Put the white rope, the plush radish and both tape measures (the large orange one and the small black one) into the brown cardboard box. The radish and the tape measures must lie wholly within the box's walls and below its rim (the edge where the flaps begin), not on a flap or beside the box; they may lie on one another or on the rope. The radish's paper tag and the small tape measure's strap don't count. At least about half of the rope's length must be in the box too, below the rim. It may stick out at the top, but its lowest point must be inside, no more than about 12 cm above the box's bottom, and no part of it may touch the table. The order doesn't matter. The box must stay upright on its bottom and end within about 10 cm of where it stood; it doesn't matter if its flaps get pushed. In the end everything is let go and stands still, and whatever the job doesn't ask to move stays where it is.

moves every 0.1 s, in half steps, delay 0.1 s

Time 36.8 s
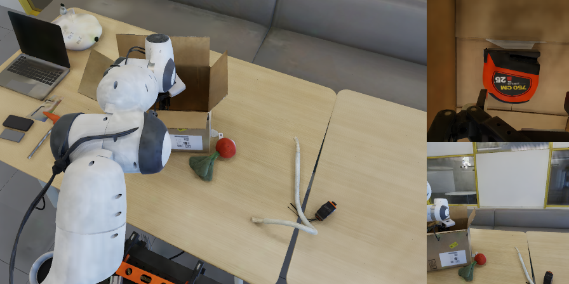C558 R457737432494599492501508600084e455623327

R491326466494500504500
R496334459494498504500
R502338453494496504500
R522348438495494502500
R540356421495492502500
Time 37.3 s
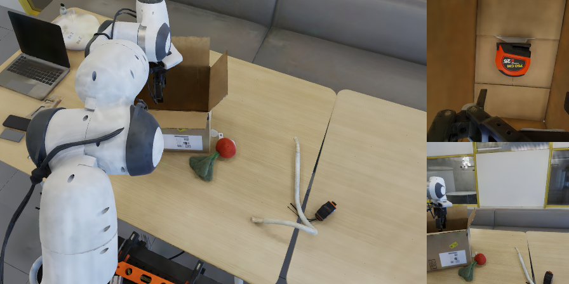C558 R458705430494599492500508600084e454609319

R559374403497488503500
R568392386497486503500
R566418380496486505500
R560436380497486503500
R548452388497488503500
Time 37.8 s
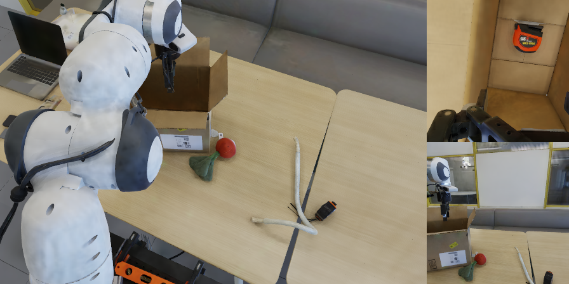C558 R470684420495600492493507599084e457596307

R544464391497488503500
R546470391497488503500
R546472396499488502500
R551478396501488503500
R552482398501488503500
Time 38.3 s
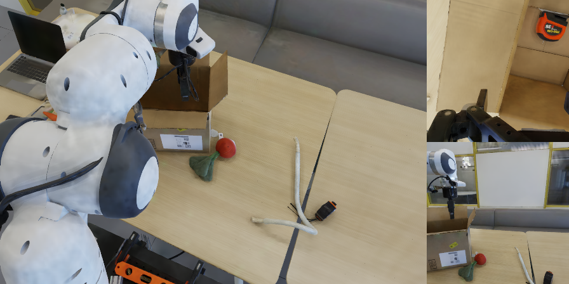C558 R482678406495599491484508598084e458588296

R550486402504488502500
R553492405504488502500
R553496405506488502500
R552500409506488502500
R554504410506488502500
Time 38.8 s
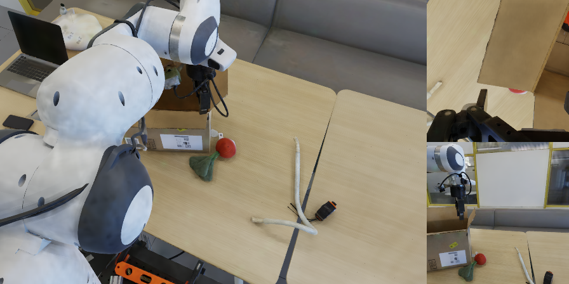C558 R494676392495600491476507597084e458583287

R555508412506488501500
R553510416506488501500
R556514419506488501500
R557518422506488501500
R557520427506488501500
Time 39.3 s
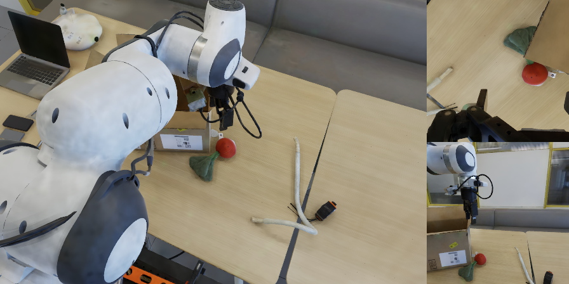C558 R508678380496600493469505595084e459580280

R558526431506488501500
R560530436506488501500
R558530440506490501500
R558534444506490501500
R559538449507490499500
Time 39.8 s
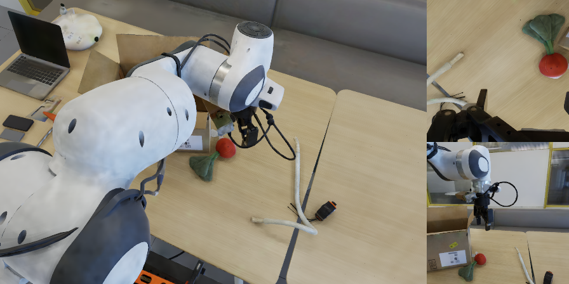C558 R522684370496600495462503592084e461580277

R559540453507490499500
R562546457504492500500
R565550460504492500500
R565552465504492500500
R566554467504492500500
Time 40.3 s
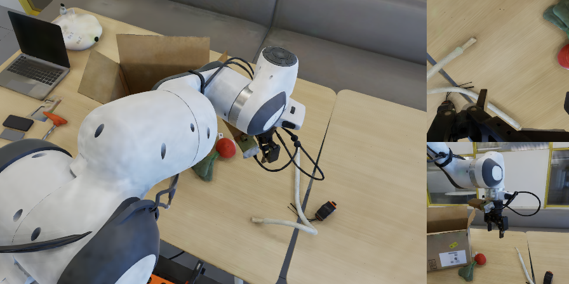C558 R535691362498600498457501590084e464581277

R566556467504492500500
R565552471504492500500
R566552472504492502500
R568552472504492502500
R571550476504494500500
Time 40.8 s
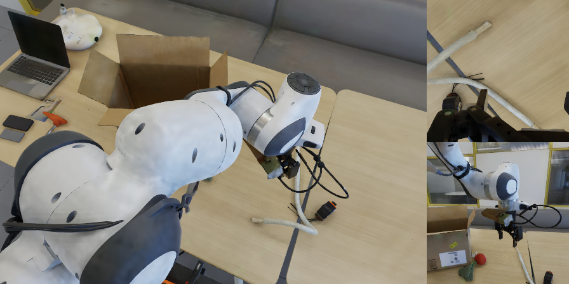C558 R548701355498600500453499588084e470584281

R575552477504494500500
R575552477504494500500
R574552479503492499500
R576552480503492499500
R578554481502492501500
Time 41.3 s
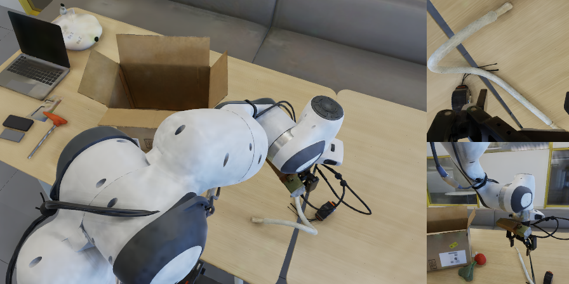C558 R562711350499600502449498586084e478589285

R575552482502494501500
R577554483502494501500
R579556483503494499500
R576554485503494499500
R579556483503494499500
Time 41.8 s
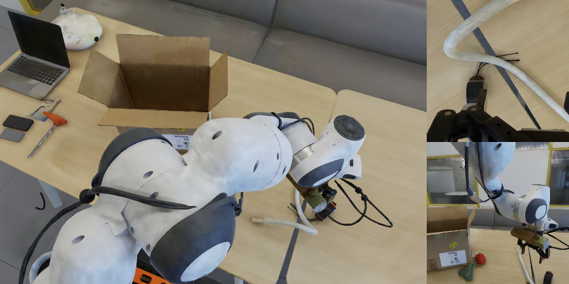C558 R575721344499600502446498584084e487596289

R578554485502494501500
R573552487504494502500
R554538495504494502500
R546534500504494502500
R537528505
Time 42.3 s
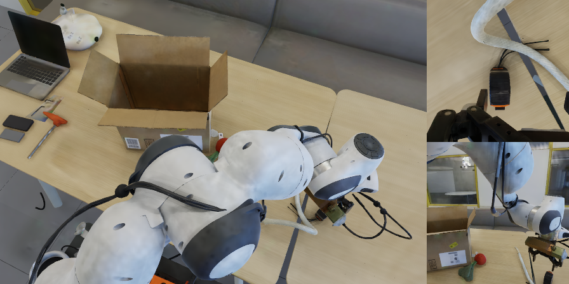C558 R588730339500600502443498582084e496604291

R533524505
R529520504
R523518503
R518514503
R516512504503498503500
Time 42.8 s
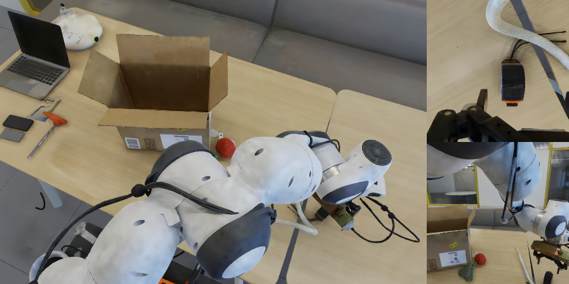C558 R595735338501600502442498581084e501609292

R513510505
R511510505
R507510503503496503500
R503506503
R498502504
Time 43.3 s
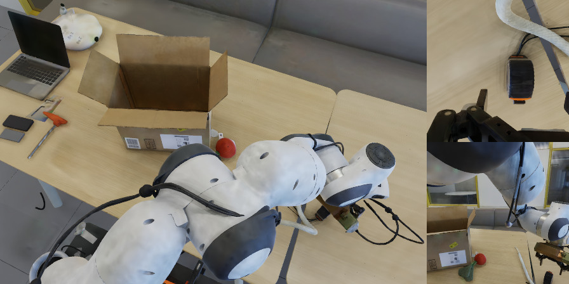C558 R598737338501600502441499581084e503612292

R497500507
R495498507
R495498507
R493498506
R494498504
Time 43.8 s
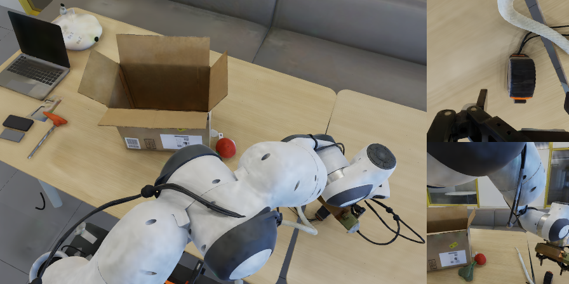C558 R598737338501600503440498580084e503613292

R495500502
R496500500
hold
hold
hold
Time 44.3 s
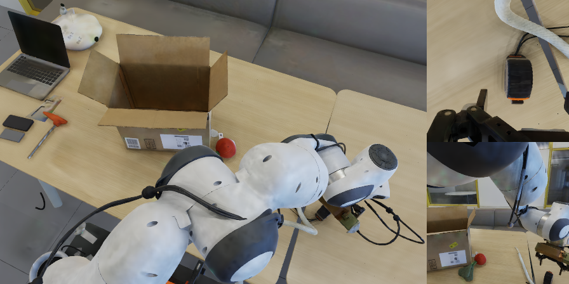C558 R598737338499600504440497580084e504613292

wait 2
R500506500500500500477
R503510499500500500477
R503516499500500500480
R504520500500500500490
R506522501
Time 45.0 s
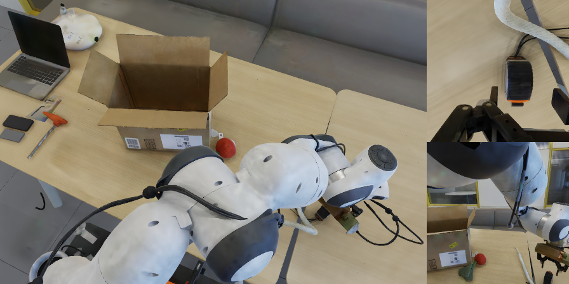C558 R597738338499600503440496580061e504613292

R506522502
R507522503
R507520503
R507520503
R509520504
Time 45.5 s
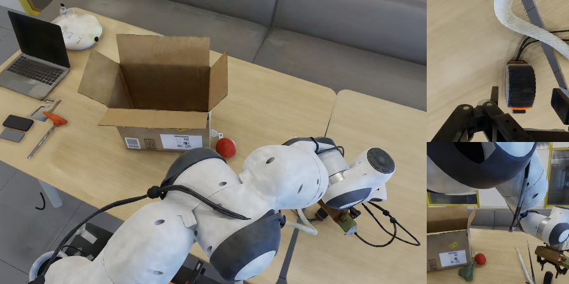C558 R597742338497600503440496580061e505616293

R509522504
R511522505
R511522505
R511522505
R511524505
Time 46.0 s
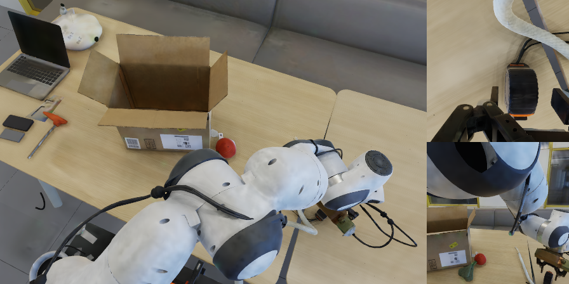C558 R597745338497600503440496580061e506618293

R511522505
R511522505
R511522505
R511522505
R511522505
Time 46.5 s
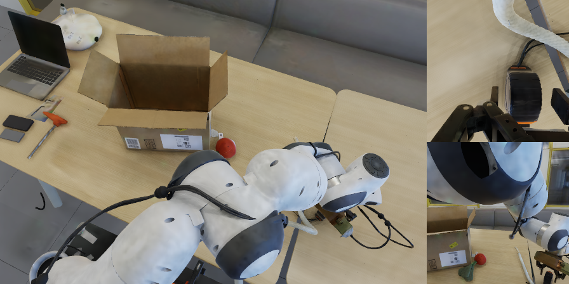C558 R597749338497600503440496580061e507620294

R511516505
R511512505
R512506503
R512504503
R510502502
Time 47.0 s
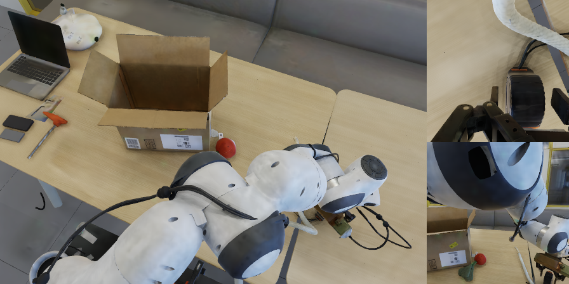C558 R597751338497600503440496580061e508621294

R509502504
R506502502
hold
hold
hold
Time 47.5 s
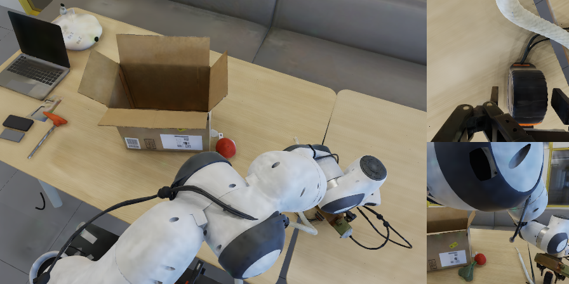C558 R598752339499600504440496580061e508622294

hold
hold
R496500498500500500460
R496500498500500500460
R496500498500500500460
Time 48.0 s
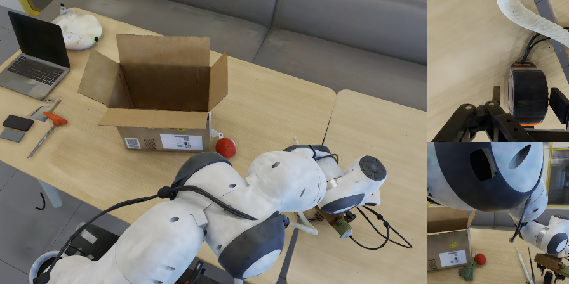C558 R598752339499600504440497580052e508622294

R496498498499500502460
R498498499499500502462
R498498499499500502465
R498498499499500502465
R498498499499500502465
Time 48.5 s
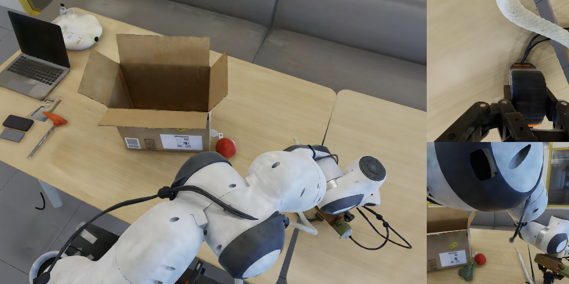C558 R598752339499600504440497580035e508622294

hold
hold
hold
hold
hold
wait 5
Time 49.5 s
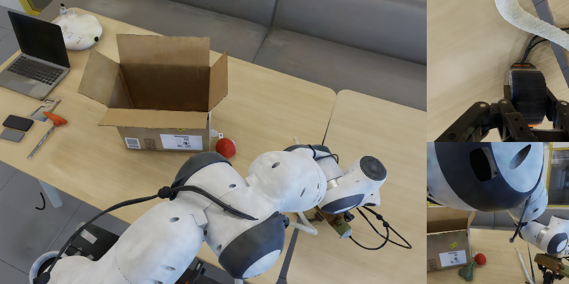C558 R598752339498600503440496580035e508622294

R491478507501492498490
R477460514501484498490
R451422527501470498490
R427390534498460499490
R406368536496452498490
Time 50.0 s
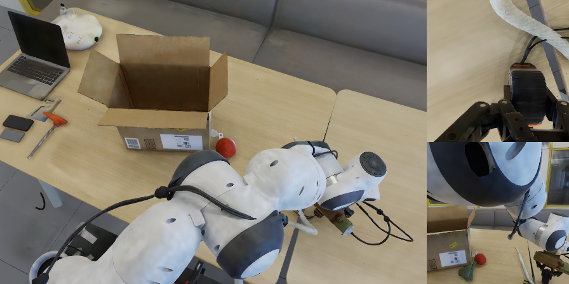C558 R596747342498600505434495575035e506618294

R395360533496450498490
R386362528497448497490
R384370522497448497490
R384376518497448497490
R384380518497448497490
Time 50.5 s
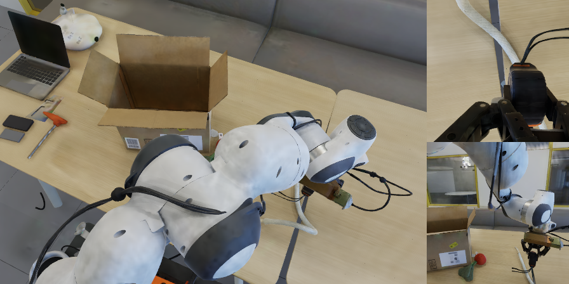C558 R578724353495600505414494550035e494602290

R386382519498448495490
R386384519498448495490
R385388521498448495490
R387390521498448495490
R386394523499448493490
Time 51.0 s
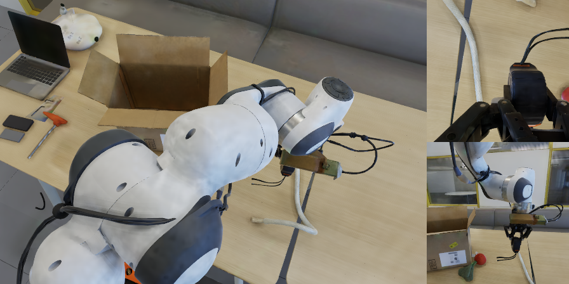C558 R557702360493600503402492519035e480589284

R388396524499450493490
R391402526499452493490
R396408525501454494490
R399416527501454492490
R401420529501454492490
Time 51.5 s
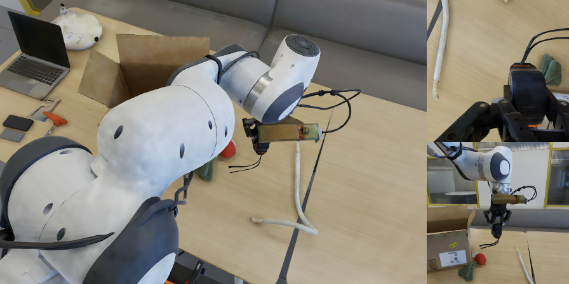C558 R535683368491600502401492488035e468582278

R409432529501460494490
R420442529501464494490
R434452526502468494490
R439458531502470494490
R439458537504470495490
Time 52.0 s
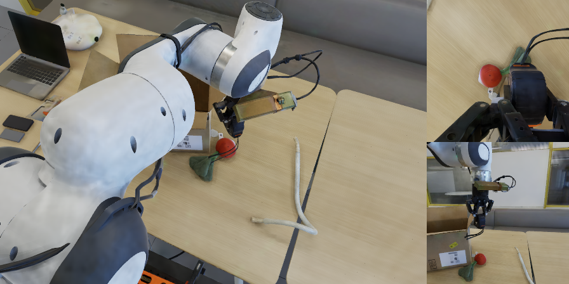C558 R516672374491600500407492463035e460579274

R439460541504470495490
R435462546503470497490
R433464550503470497490
R437468551503470497490
R437472556505470498490
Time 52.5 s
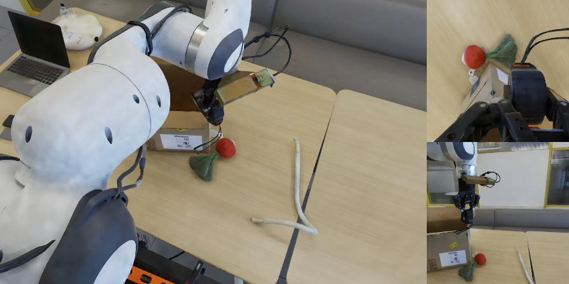C558 R501666381491600499417492445035e457579274

R436478560504470500490
R438484563504470500490
R436490568504470500490
R436496573504470500490
R439498572504472502490
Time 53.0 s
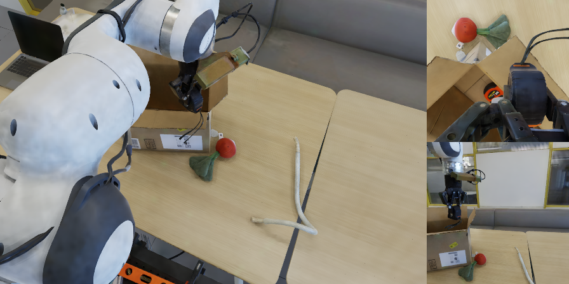C558 R487663389491600499429493429035e455579277

R440500574504472502490
R439502576504470500490
R442504575504472500490
R441504577504470500490
R441506577505470498490
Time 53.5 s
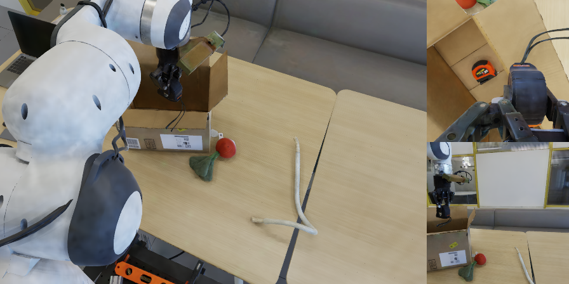C558 R471663399488599499444492417035e456581283

R444506576503472497490
R441508577503472497490
R440510579505470498490
R443510578505472498490
R442510580505472498490
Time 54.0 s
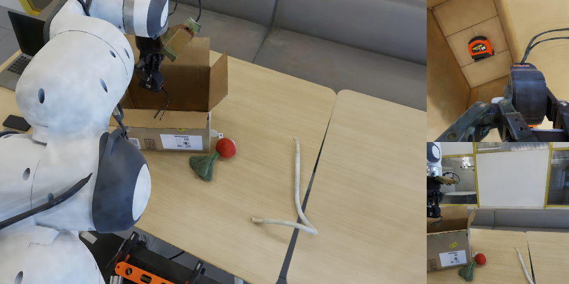C558 R457664409487599498462493408035e456585291

R442510580505472498490
R445510579505474498490
R462510564505480498490
R470510559505484498490
R477508553505486498490
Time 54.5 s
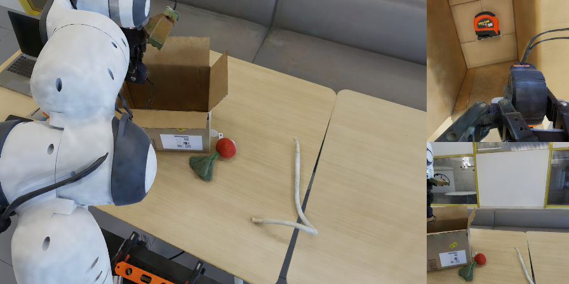C558 R445666418487599497478494403035e456590299

R479508550503488497490
R480506548504490495490
R483506545504490495490
R487506540504492495490
R491506537503494497490
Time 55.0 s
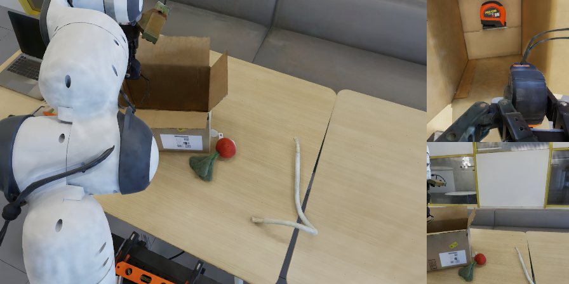C558 R439666422487599497485495401035e456593304

R491508535503494497490
R491508535503494497490
R494508534504496495490
R497506532504498495490
R501506529504498495490
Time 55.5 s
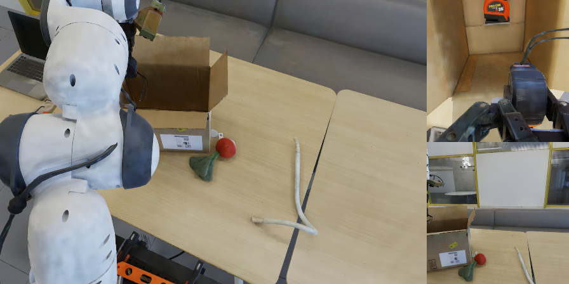C558 R437667424486599497489495401035e455596307

R504504526
R506504522
R506504522
R506506522
R503506519
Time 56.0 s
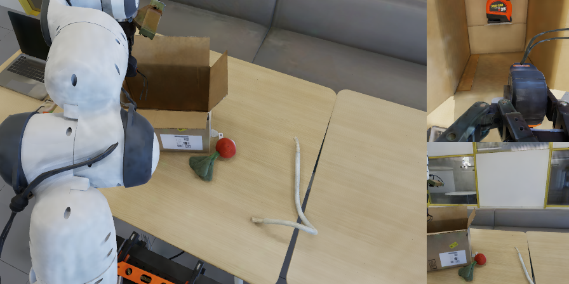C558 R437667426487599497490496401035e455596308

R501506513
R501502509
R502500505
hold
hold
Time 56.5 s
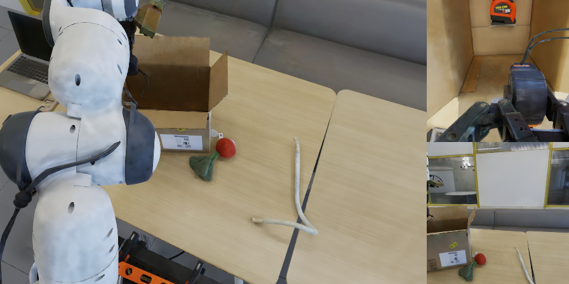C558 R437668427488599498491497400035e455598310

hold
hold
hold
R501526503
R501552503503502499490
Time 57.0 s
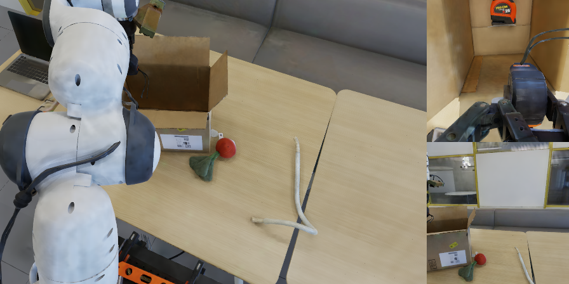C558 R437668428488599498490497401035e455598310

R501580503
R501600498
R501602494501502498490
R501602492
R502600490
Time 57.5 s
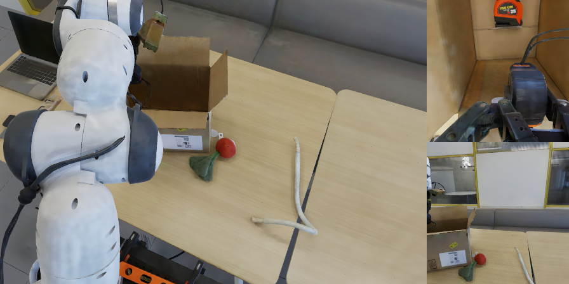C558 R437682429488599499489498401035e456600311

R502594490
R502594490
R500596489
R499594491
R499596491
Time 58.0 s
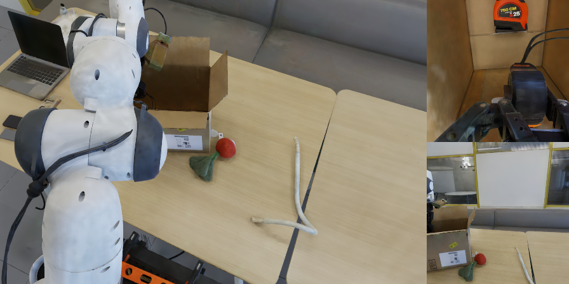C558 R437700429488599500488498401035e457603314

R499596491
R499594491
R499594493
R501596494
R501594494
